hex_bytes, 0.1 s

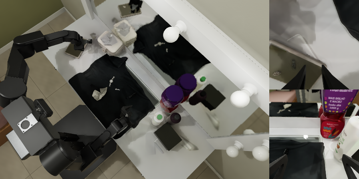R 8 1198 203, 71 36 60, 65 -2 -76, 99. L -405 1282 719, 8 100 3, 9 2 -100, 28. Camera 1367, 0 96 29, 100 0 0

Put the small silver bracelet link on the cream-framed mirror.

80080080080080080002C8ED9168277EA80782FB72
